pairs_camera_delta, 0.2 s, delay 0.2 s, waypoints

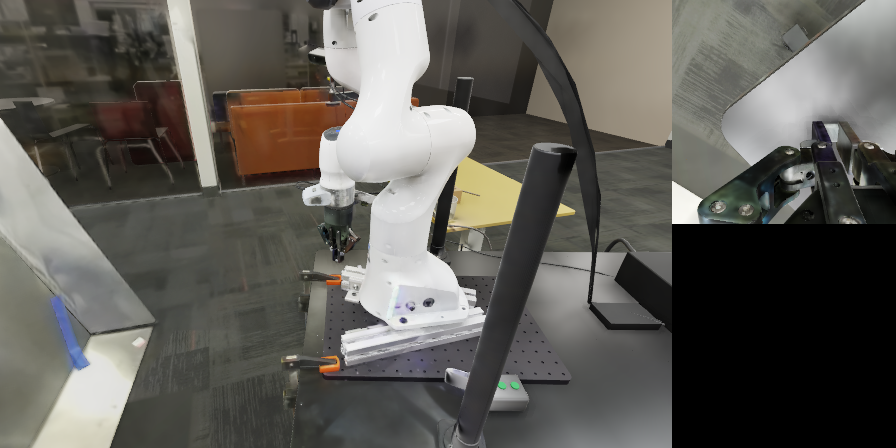R 7 90 969, 0 88 47, 77 30 -56, 14. Camera 556, 0 -88 -47

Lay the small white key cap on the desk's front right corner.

position x=-7 y=+3 z=-4 rotation rx=-0.5 ry=-0.4 rz=+0.3 grip=-14
